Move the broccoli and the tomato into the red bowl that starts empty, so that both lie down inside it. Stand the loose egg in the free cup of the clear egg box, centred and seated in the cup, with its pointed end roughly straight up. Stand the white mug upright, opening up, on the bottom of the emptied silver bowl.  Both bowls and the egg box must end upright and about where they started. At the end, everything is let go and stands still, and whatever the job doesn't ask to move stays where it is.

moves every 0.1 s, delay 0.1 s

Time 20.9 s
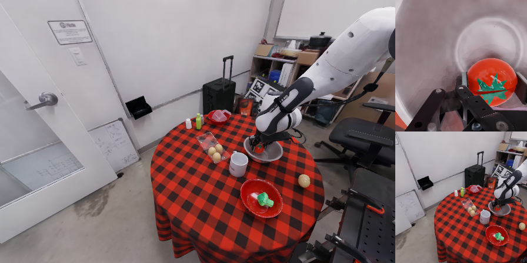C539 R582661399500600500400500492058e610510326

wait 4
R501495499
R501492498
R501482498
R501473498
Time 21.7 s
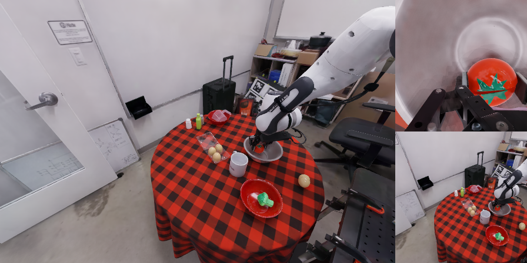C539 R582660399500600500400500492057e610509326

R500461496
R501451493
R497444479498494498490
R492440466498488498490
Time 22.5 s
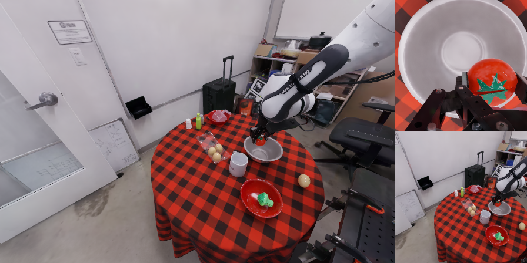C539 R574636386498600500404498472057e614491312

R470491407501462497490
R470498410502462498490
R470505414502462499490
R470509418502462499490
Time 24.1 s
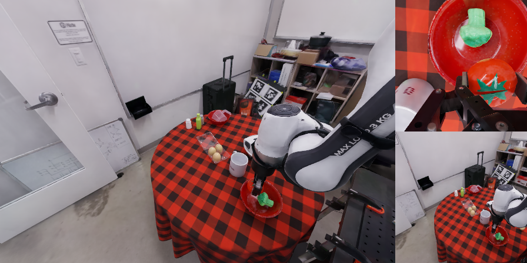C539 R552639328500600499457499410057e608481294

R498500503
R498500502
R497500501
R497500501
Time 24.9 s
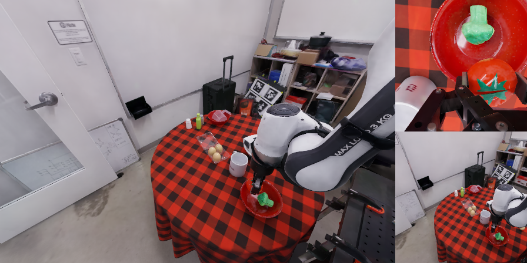C539 R552639329500600500457500410057e608482294

hold
hold
hold
hold
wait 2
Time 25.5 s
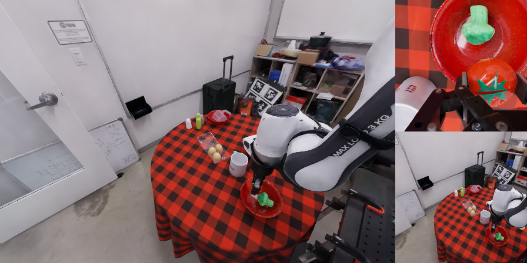C539 R552640329500600500457500410057e607482294

hold
R501505500
R500512501
R500524502
R499534502
R497538502
R496538501
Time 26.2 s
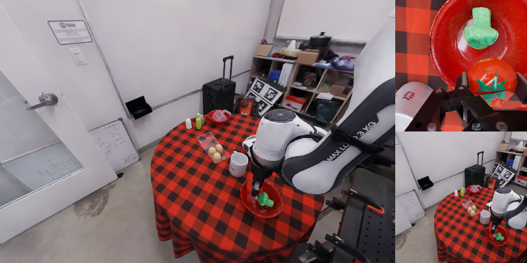C539 R553645329501600499457500410057e604485297

R496533502
R495527502
R496519502
R496514502
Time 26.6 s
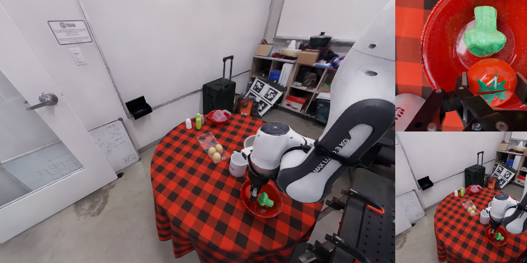C539 R553655329501600499457500410057e599492300

R496507502
R497503501
R497501501
R498500501
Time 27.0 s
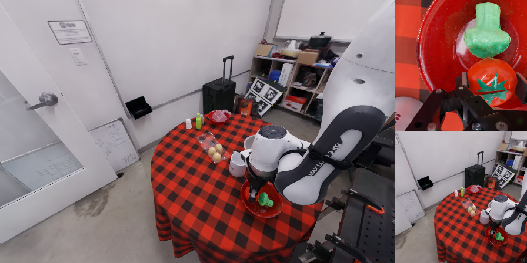C539 R552657329501600499457500410057e597494302

R498500501
hold
hold
hold
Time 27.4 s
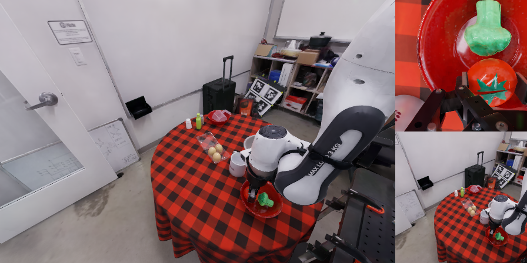C539 R552657329500600500457500410057e597494301

hold
hold
hold
hold
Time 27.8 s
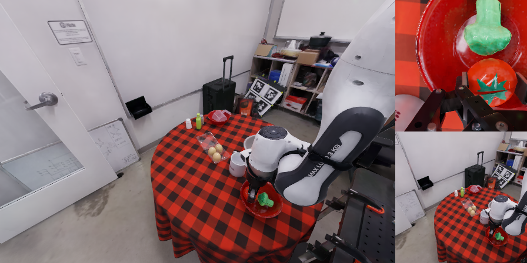C539 R551657329500600500457500410057e596495301

hold
R501500499500500500514
R501500499500500500512
R501500499500500500512
R501500499500500500506
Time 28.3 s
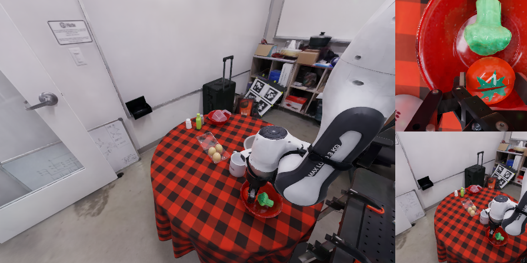C539 R551657329500600500457500410066e596495301

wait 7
R500494500
R500489500
R500476500
R501463499
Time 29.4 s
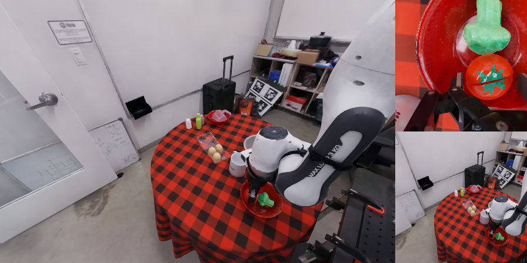C539 R551657329500600500457500410069e597494301

R499449508
R497439517
R491438537
R487441554
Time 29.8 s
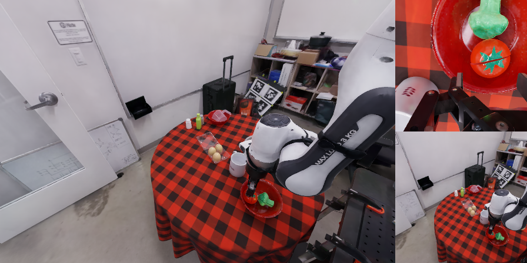C539 R549646333499600502456502410069e602488298

R484452561497499499500
R481463560496499499500
R483477544496499499500
R484487530495499499500
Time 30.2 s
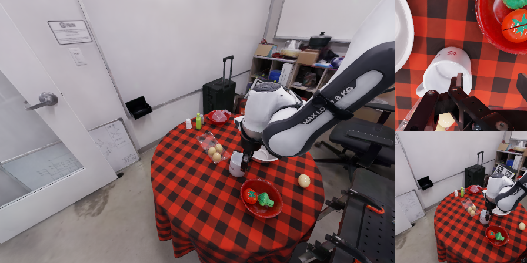C539 R546630352500600504456504410069e609483298

R487496514495498500500
R490502505495498500500
R493503500495498500500
R494503498495499500500
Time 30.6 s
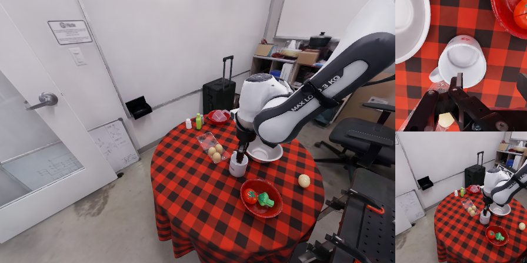C539 R544628358501600504456504410069e609484299

R495501499495499500500
R495500499495499500500
R496500500496499500500
R497501501
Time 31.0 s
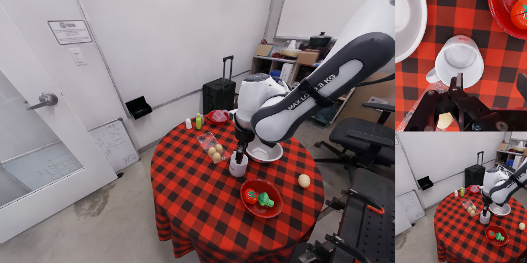C539 R543628357501600502457502410069e609485300

hold
hold
hold
hold
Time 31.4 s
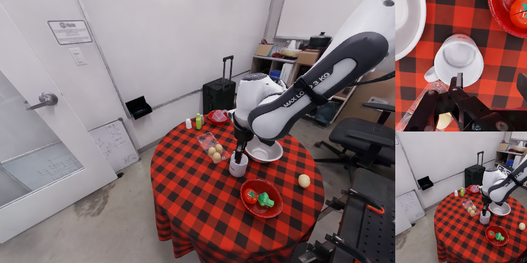C539 R542629357501600500457500410069e609485301

hold
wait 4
R501505500500500500469
R501512501501500501469
R501526502501500501471
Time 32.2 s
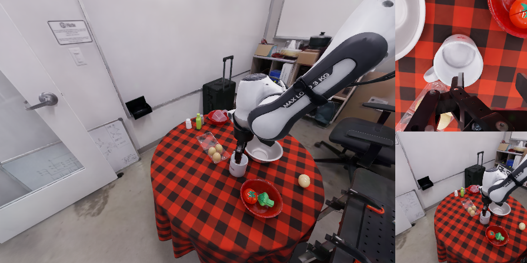C539 R542629357501600499457500410062e608486302

R500538503501500501481
R499543505501500501491
R498544507
R497537508
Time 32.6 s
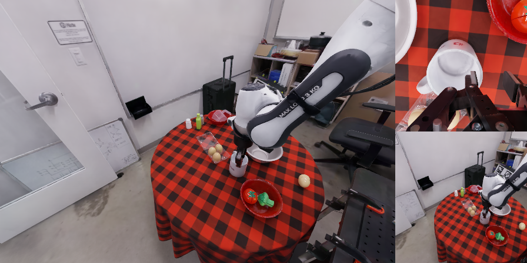C539 R543637356501600498457499410037e606490305

R497531509503500501500
R497523509503499501500
R497517509504499501500
R497510508504499501500
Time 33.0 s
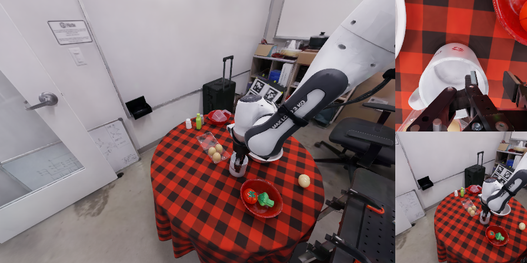C539 R543646356501600497456498410038e603495308

R498506507504499501500
R499504507504499501500
R499503507503499500500
R499503506503499500500
